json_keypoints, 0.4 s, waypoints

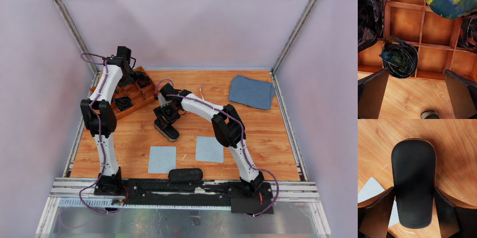R 313 91 50, 4 50 -86, 66 -66 -35, 61. L 482 309 153, 40 36 -84, 65 -76 -1, 88. Camera -183 -6 952, 51 3 -86, 2 -100 -2
{"right": {"points": [308.8, 31.2, 153.4, 286.7, 118.0, 64.0, 340.1, 64.9, 35.5]}, "left": {"points": [434.2, 266.3, 253.9, 517.5, 267.8, 152.1, 447.4, 350.2, 153.4]}}

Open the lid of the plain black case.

{"right": {"points": [311.4, 30.5, 156.9, 295.5, 114.4, 65.7, 342.0, 68.5, 41.9]}, "left": {"points": [434.1, 266.3, 254.0, 517.5, 267.9, 152.1, 447.3, 350.2, 153.4]}}
